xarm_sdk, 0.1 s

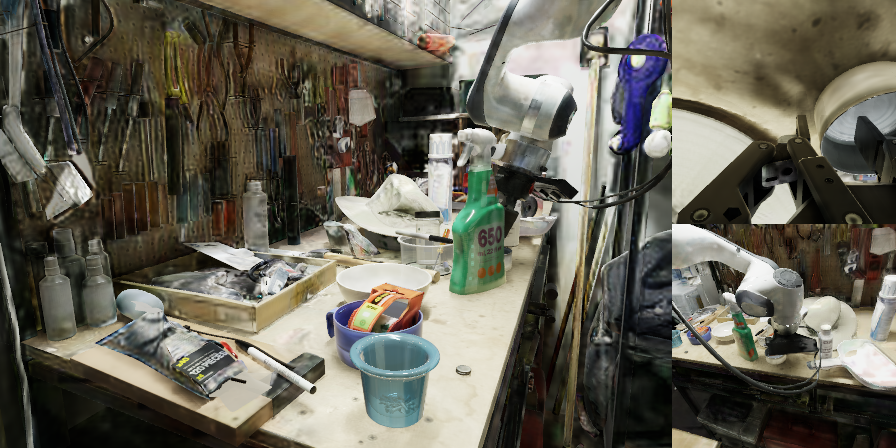R 461 -437 29, 30 20 -93, -38 92 7, 40. Camera 311 474 257, 47 -86 -19, -88 -47 -3
arm.set_servo_cartesian([460.6, -436.8, 28.7, 175.6, 20.9, -159.2])
arm.set_gripper_position(384)

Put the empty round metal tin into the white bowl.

arm.set_servo_cartesian([460.7, -437.0, 28.5, 175.7, 20.9, -159.2])
arm.set_gripper_position(387)
